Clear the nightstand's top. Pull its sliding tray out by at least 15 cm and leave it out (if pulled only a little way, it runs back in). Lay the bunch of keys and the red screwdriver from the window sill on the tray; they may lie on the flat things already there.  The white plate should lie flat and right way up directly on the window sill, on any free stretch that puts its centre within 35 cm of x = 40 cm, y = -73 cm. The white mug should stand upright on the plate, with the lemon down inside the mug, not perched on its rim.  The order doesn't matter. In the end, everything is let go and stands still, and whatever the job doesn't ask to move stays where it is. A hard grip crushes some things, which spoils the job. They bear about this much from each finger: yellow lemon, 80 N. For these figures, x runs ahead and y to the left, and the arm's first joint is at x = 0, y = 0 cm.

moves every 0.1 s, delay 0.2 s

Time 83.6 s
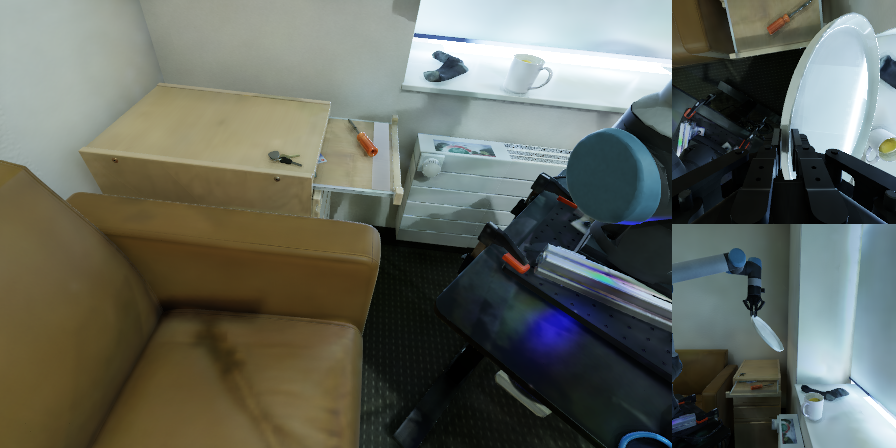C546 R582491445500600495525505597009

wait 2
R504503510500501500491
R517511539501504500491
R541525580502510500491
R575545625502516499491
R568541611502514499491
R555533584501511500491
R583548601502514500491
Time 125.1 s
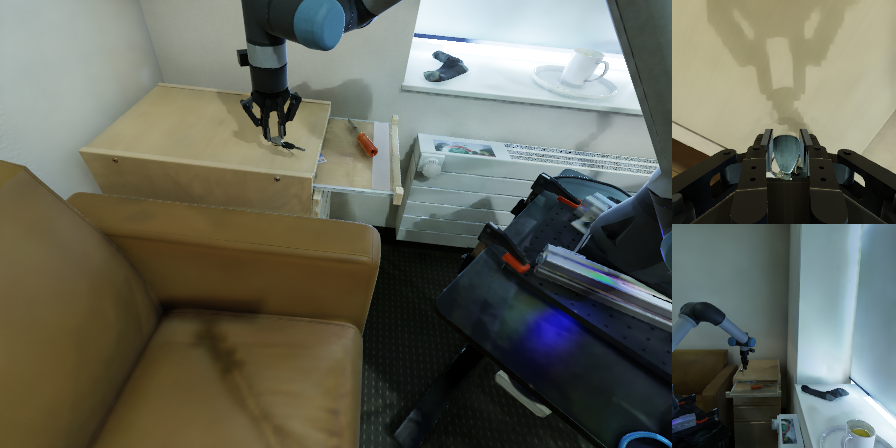C546 R471602421500600500591500542023

R507491501
R503496501
hold
hold
R498503500
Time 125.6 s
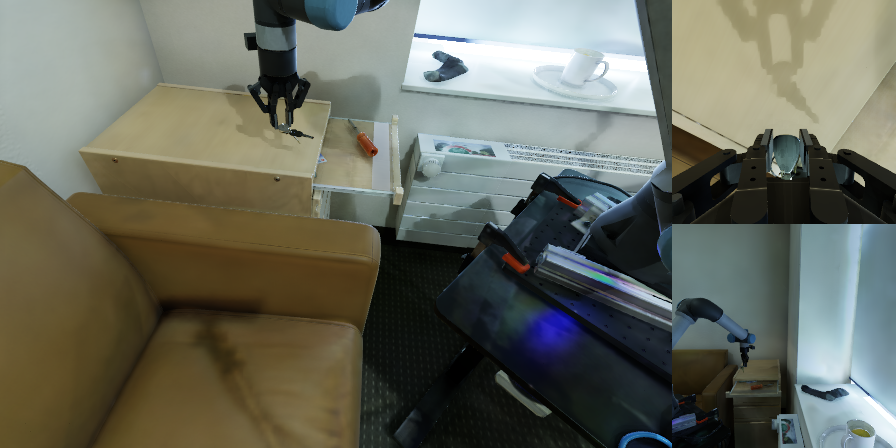C546 R474598421500600500591500542023

R498503499
R498503499
R498503500
R498502500
R498501500
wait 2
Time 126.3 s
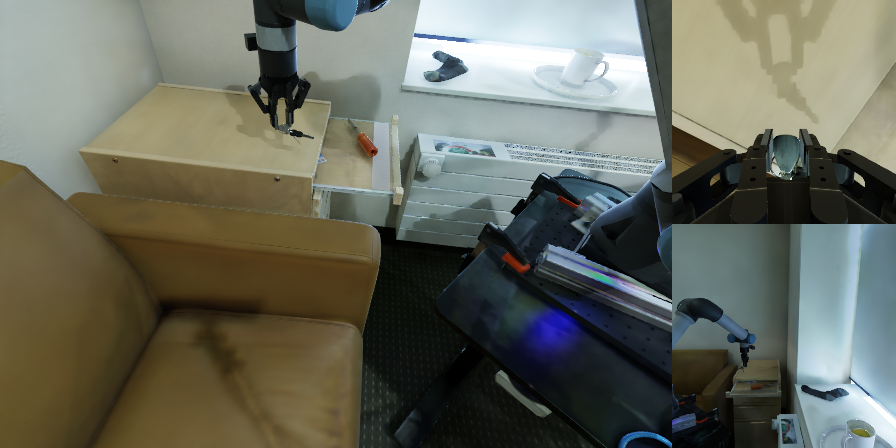C546 R474598421500600500591500542023

hold
R508504502
R529514509
R558527515
R587538518
R606543516
R610541511
R594533505
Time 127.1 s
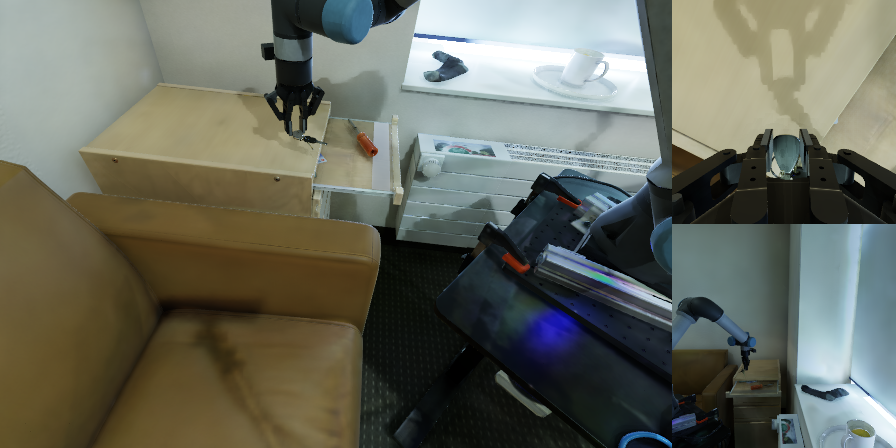C546 R488606424500600500591500542023

R566521501
R541511499
R522504499
R512501500
R506499500
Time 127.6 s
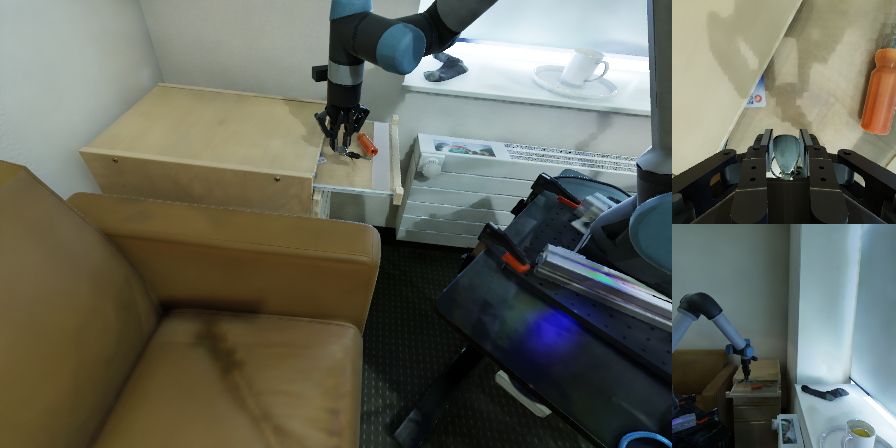C546 R509614426500600500591500542023

R504499500
R501498500
hold
hold
hold
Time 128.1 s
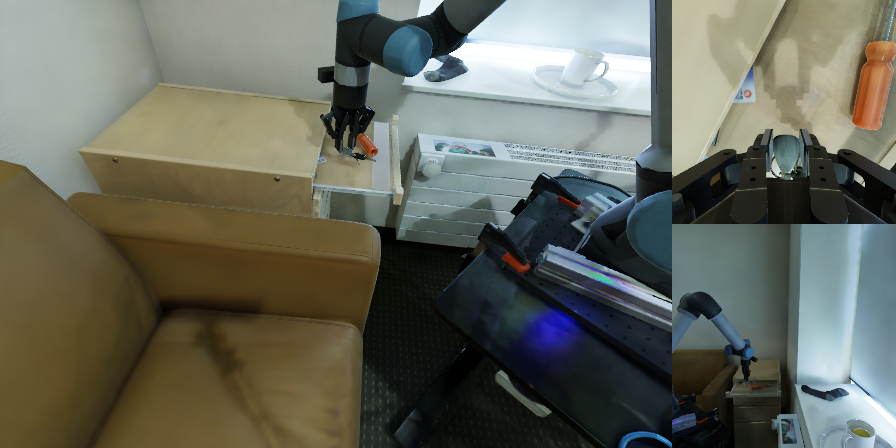C546 R511614426500600500591500542023

hold
R499504500
R499508500
R499511500
R499514500
R499514500
R499514499
R500513499
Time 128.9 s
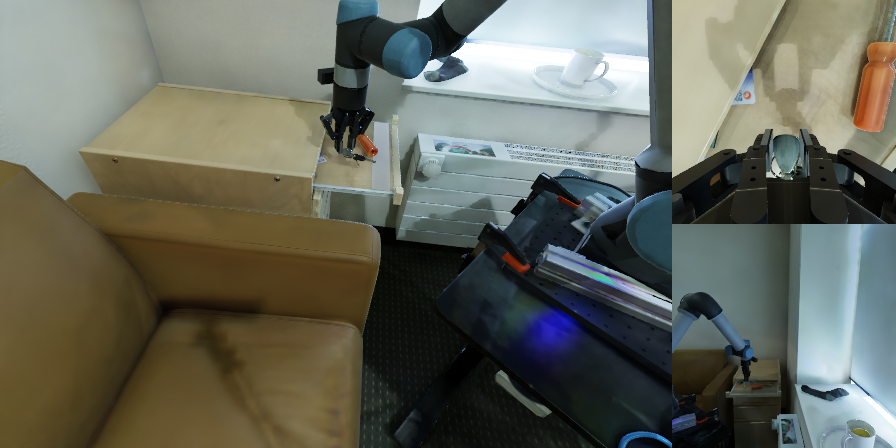C546 R511616426500600500591500542023

R500513499
R500512499
R500511499
R500511498
R500510498
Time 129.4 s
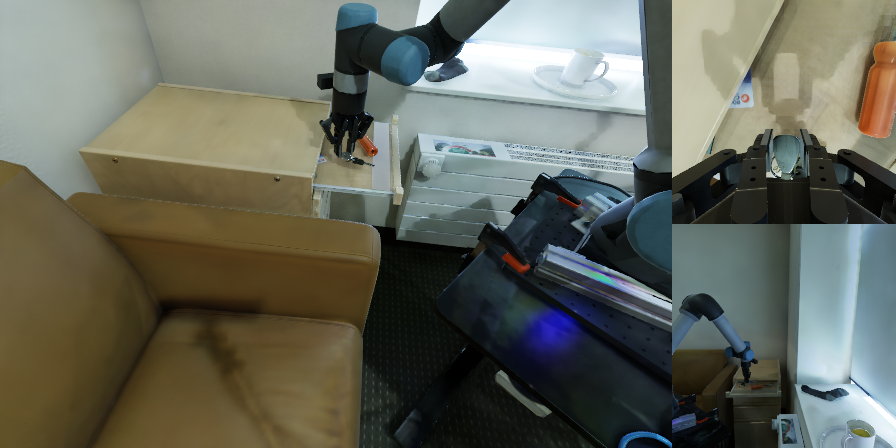C546 R511619426500600500591500542023

R500510498
R500509498
R501509498
R501508498
R501508498
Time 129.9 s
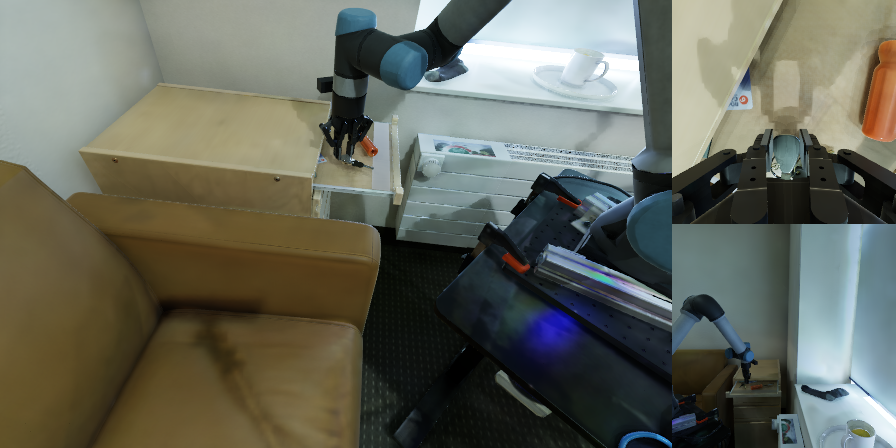C546 R511620426500600500591500542023

R501508498
R501508498
R501508498
R501508498
R501508498
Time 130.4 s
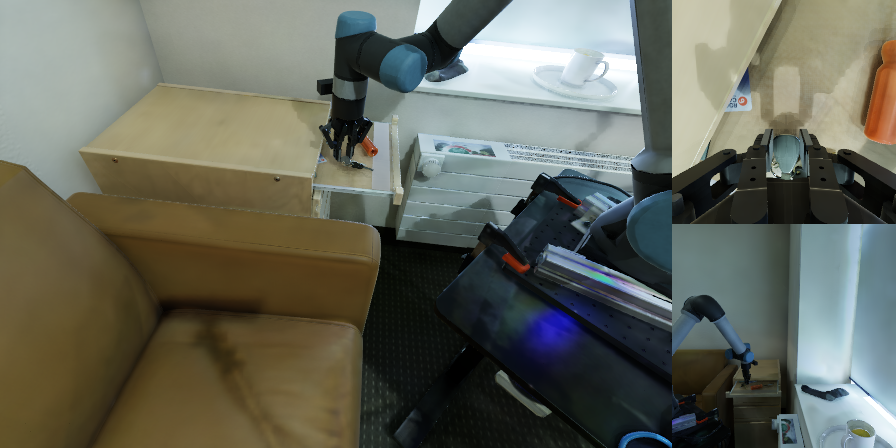C546 R511622426499600500591500542023

R501508498
R501508498
R501507498
R501506498
R501505498
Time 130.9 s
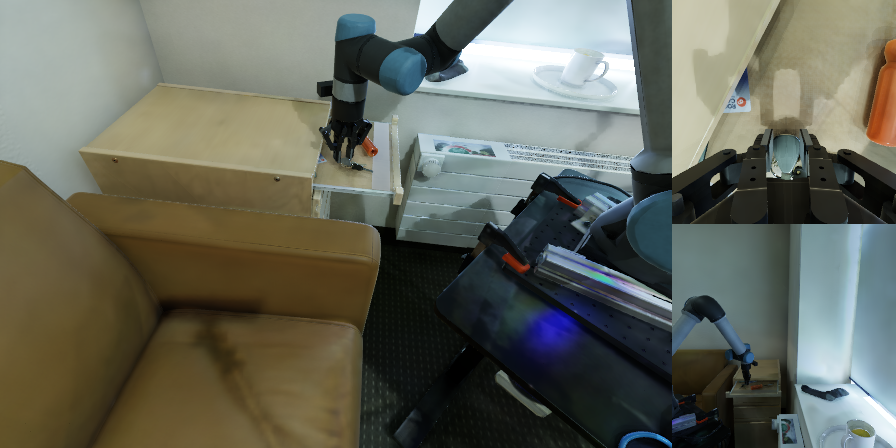C546 R511623426499600500591500542023

R501504498
R501504498
R501503498
R500502499
hold
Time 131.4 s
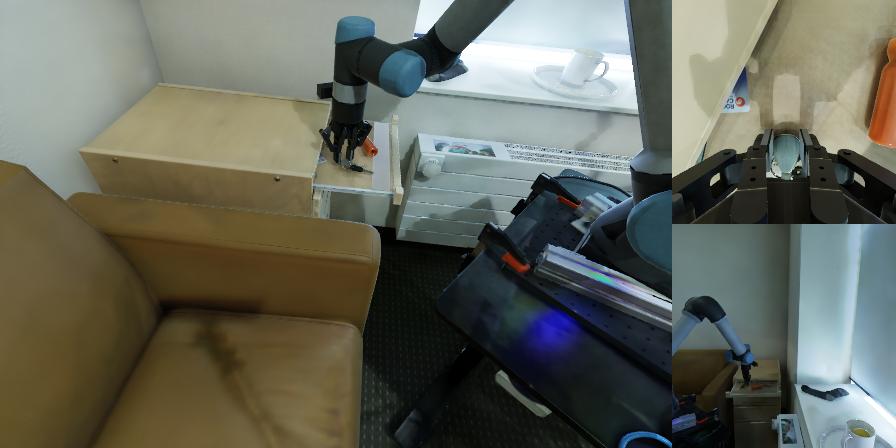C546 R511624426500600500591500542023

hold
hold
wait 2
R500498501500500500540
R500498501500500500540
R500487501500500500540
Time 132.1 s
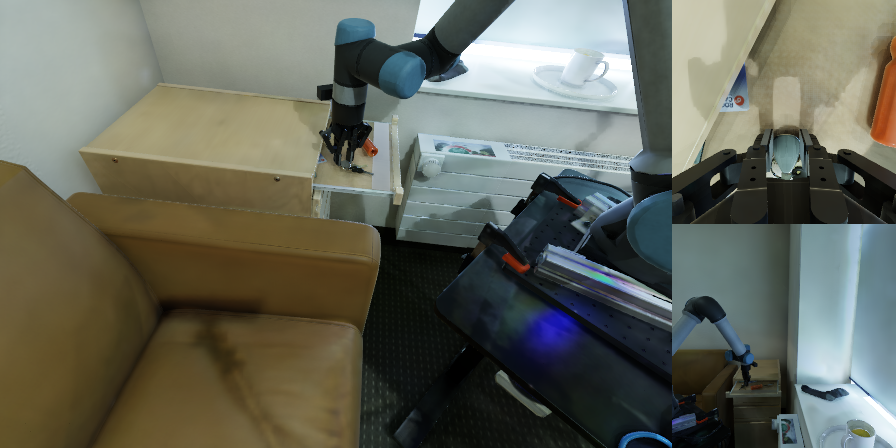C546 R511624425500600500591500542023

R500476501500500500540
R505458497500500500540
R511444493501500500537
R522437485501500500523
R532434478500500500522
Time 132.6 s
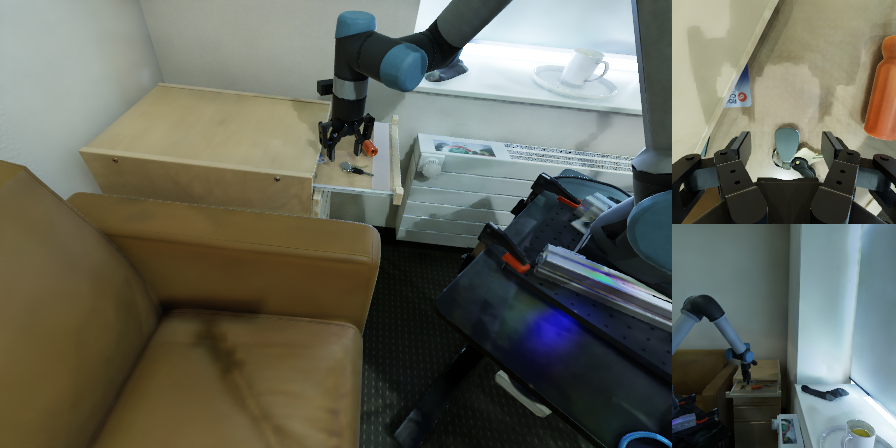C546 R512616425500600500591500542067

R540435473500500500513
R545436470
R536452476
R526467483
R515481490
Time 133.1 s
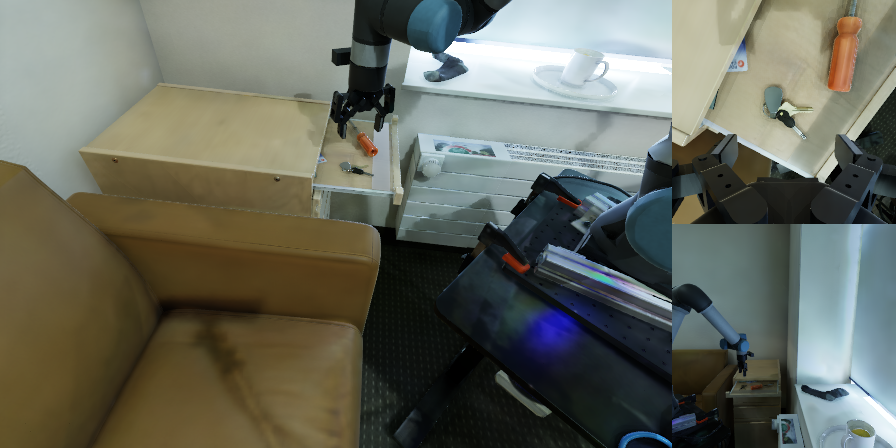C546 R522597417500600500591500542084

R508491495
R505495498
R503498499
R502499500
hold
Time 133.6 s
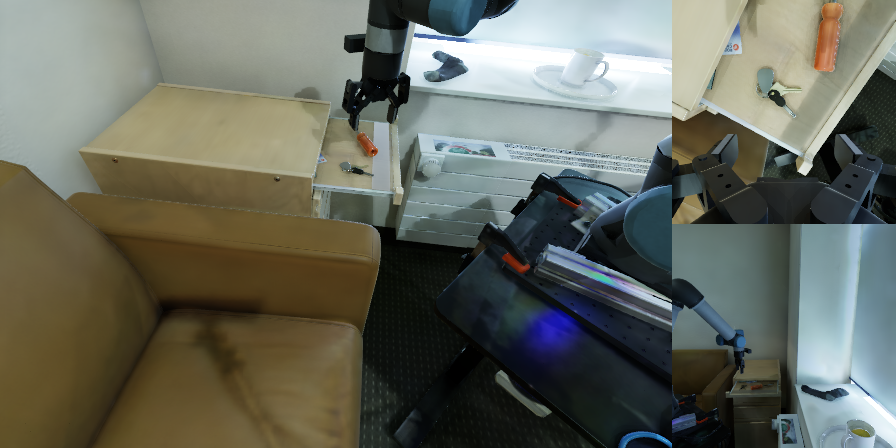C546 R525594415500600500591500542084

hold
hold
hold
hold
hold
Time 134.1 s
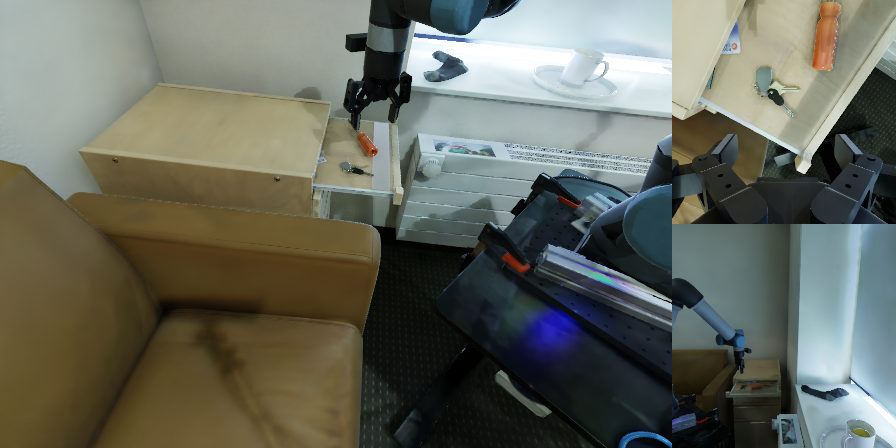C546 R525594415500600500591500542084

hold
hold
hold
hold
hold
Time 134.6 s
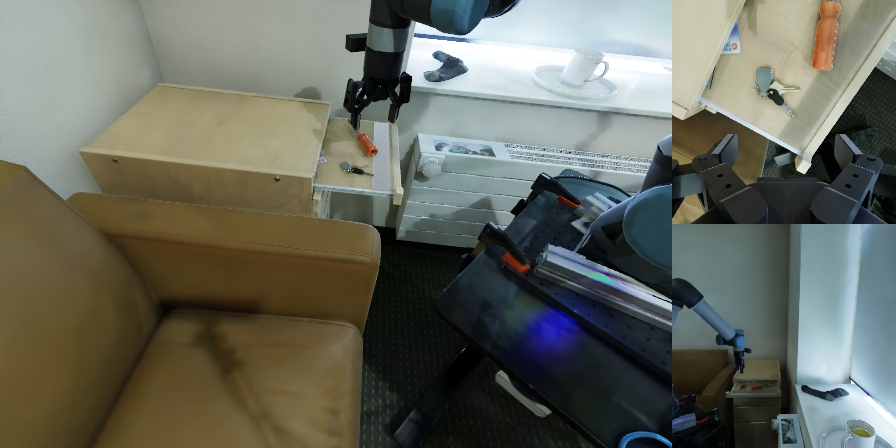C546 R525594415500600500591500542084

hold
hold
hold
hold
hold
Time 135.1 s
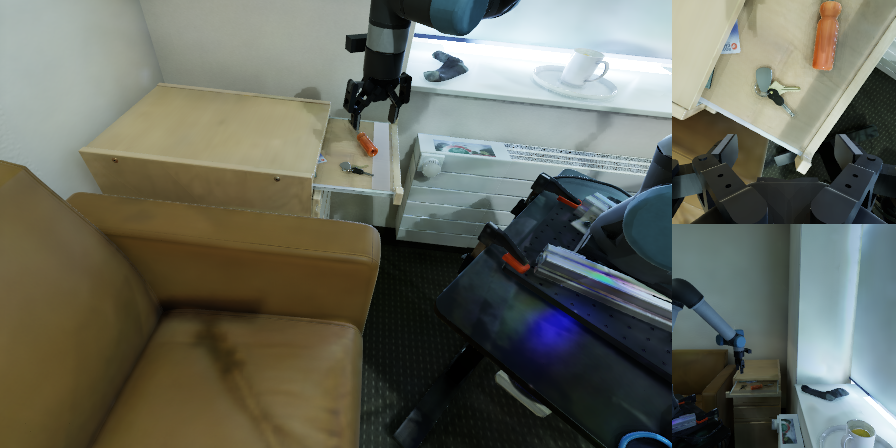C546 R525594415500600500591500542084

done
